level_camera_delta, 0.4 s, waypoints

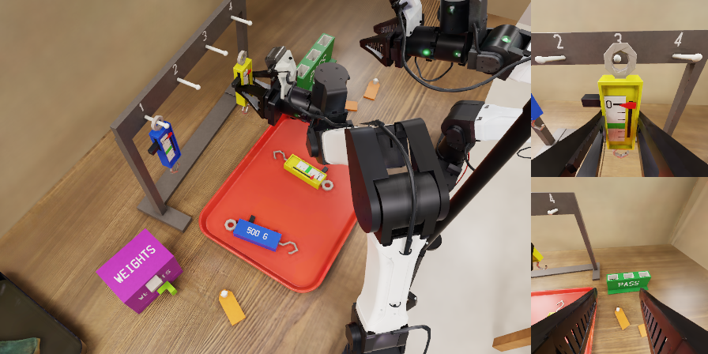R 224 550 672, -74 35 58, 61 -1 79, 55. L -39 564 553, -89 1 46, 46 0 89, 36. Camera 794, 0 86 51, 100 0 0

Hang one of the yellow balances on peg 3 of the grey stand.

R500500500500500500501 L482500505500499501489
